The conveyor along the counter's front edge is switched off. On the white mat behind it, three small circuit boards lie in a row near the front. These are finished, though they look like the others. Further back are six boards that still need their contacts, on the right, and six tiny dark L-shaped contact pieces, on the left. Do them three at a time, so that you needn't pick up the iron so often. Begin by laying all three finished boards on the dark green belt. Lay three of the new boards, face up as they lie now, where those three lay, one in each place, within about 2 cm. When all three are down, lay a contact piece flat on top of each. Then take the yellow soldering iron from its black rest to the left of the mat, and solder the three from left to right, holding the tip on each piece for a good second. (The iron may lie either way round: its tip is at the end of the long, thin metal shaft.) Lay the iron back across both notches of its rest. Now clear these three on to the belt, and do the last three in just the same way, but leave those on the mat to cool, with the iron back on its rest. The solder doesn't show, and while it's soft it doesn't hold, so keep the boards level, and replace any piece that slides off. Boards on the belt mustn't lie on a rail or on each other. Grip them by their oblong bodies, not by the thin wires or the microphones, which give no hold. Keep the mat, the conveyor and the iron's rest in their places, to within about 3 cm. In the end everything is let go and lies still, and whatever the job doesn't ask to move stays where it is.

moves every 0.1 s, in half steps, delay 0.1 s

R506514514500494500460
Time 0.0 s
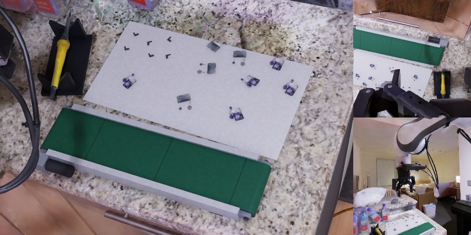C557 R426624352512599505402511518088e445543232

R508528528499488501460
R515548550499480501460
R522562565497474503465
R527566572497470503474
R531570576497468503484
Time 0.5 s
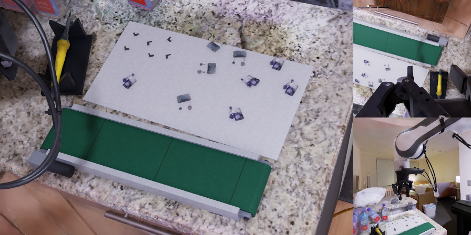C557 R428631358510599506401509508046e445541238

R529568578499468501493
R528568579499468501500
R521546561499476501500
R521544564499476501500
R521544569499472501500
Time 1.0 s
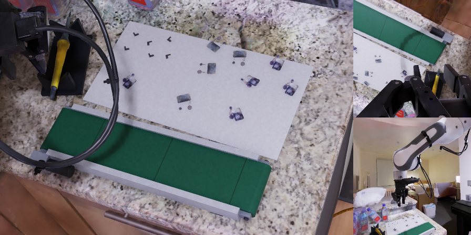C557 R432643369507600505401507492039e447539253

R524552578500470500500
R521540564500476500500
R521546567497476500500
R522548571499472501500
R527556581499470501500
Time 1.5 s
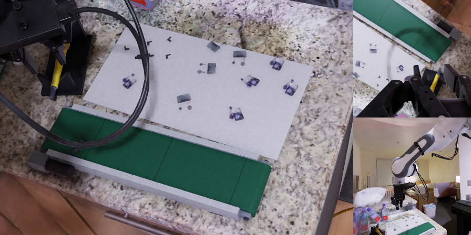C557 R434652377505600505402506479039e448540264

R522544565500476500500
R524548569499476499500
R522550574499474499500
R524556581499470501500
R521544567499476501500
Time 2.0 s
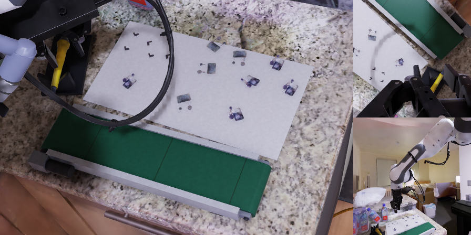C557 R438662388503600504407504463039e449543279

R522550571499476501500
R524552575500472500500
R525558582500468500500
R521546567500476500500
R521554567500476500500
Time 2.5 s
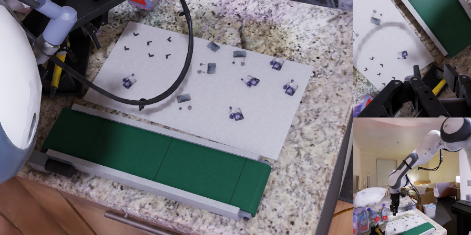C557 R441671397501600502413502451039e451547291

R521558569499474499500
R522562571499472499500
R521570569500470500500
R520570562500472500500
R517564554500476500500
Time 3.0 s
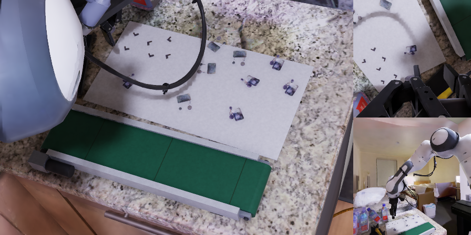C557 R444683406501600500422501437039e454555304

R514544542500482500500
R510534535501484499500
R507526530501486499500
R508524525503486500500
R506522523503488500500
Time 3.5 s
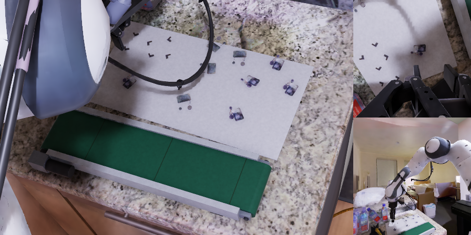C557 R445691409500600499427499432039e455560310

R507520521503488500500
R507518518503490500500
R507518518503490500500
R506518517501490499500
R506514517501490499500
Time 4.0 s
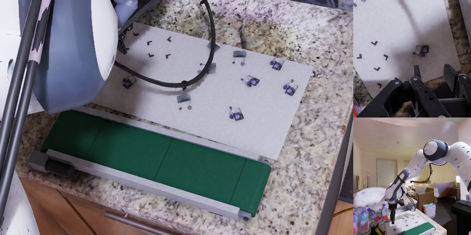C557 R445695410500600498431499428039e456563313

R504508516503492500500
R504502516503494500500
R504498516
R504496516
R503498514
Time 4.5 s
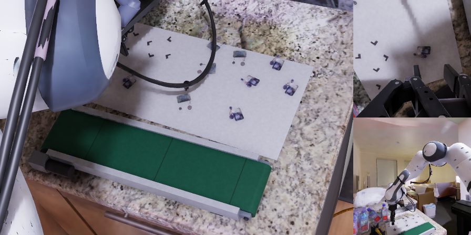C557 R445696411500600498432499427039e456564314

R503498511
R501500507
R499502504
hold
hold
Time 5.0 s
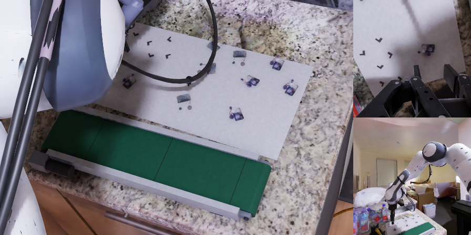C557 R446696412500600499433500426039e456564314

hold
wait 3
R506512494
R510524490
R516538485
R517546480500502500500
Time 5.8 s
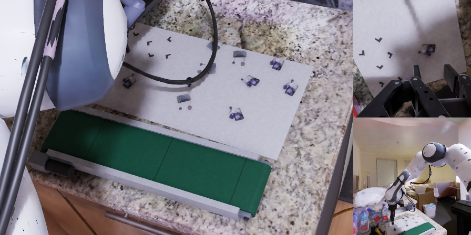C557 R446698412500600499433500426039e457565315

R516544479
R514538480
R511530483
R510524484
R510520487500502497500
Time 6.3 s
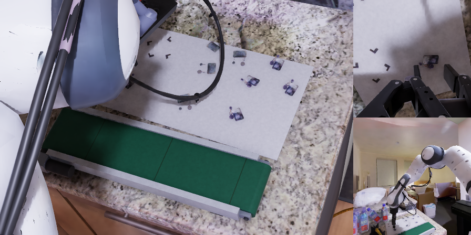C557 R448706410499600499433499426039e458568317

R510520487
R511520489
R510516490
R509512492
R509510492
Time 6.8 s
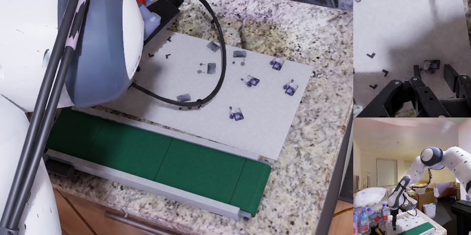C557 R448708410499600499433499426039e458569318

R507506493
R507504493
R507502493
R507502493
R507502493
R506502492
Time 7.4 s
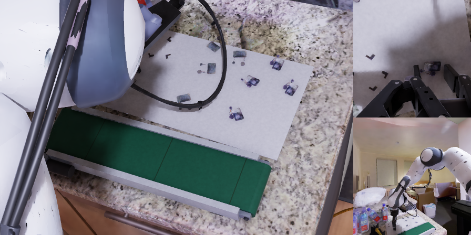C557 R449709410499600499433499426039e458569319

R501500493
R500498494
R499496496
R500494497
R501494499
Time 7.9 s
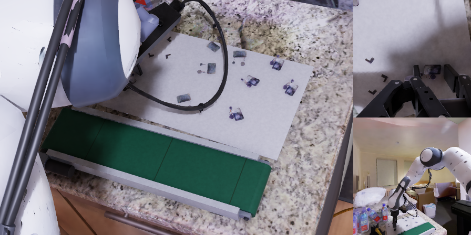C557 R449710409500600499432500427039e458569319

R501494499
R501494499
R500494497
R500496497
hold
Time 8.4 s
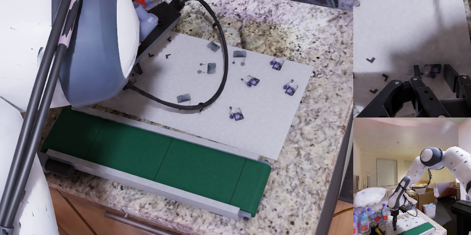C557 R449709409501600499432500427039e458569319

hold
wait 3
R500506497
R501512496
R500518494
R500518497
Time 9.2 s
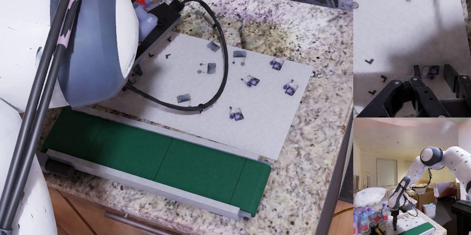C557 R449710408501600499432500427039e458569318

R500520500
R500522506
R499520507
R499518510
R499518510
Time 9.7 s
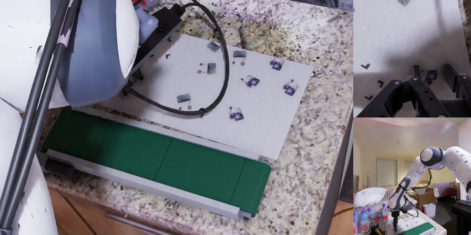C557 R449711407501600498432499427039e458569318

R499516510
R499516510
R499516510
R499514510
R500510508
R499510507
